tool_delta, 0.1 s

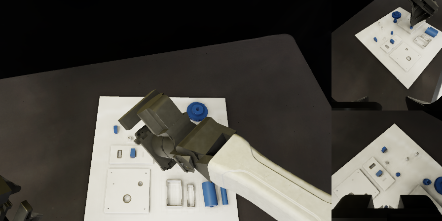R 6 628 204, -37 86 34, 69 1 73, 10. L -261 579 87, 50 71 50, 72 -2 -69, 74. Camera 744, 2 89 46, 100 -3 0

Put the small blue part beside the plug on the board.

R500469500502495492490 L506493499500503502500
